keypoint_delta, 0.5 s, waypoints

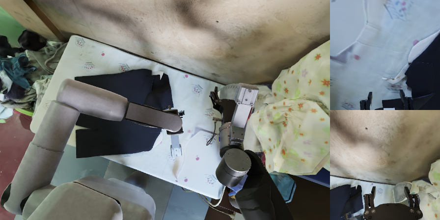R 195 657 169, 16 57 81, 98 2 -20, 70. L 33 1009 160, 2 96 27, -99 5 -11, 70. Camera 1052, 0 98 18, 100 0 0

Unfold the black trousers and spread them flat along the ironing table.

L504504488500499500500499498
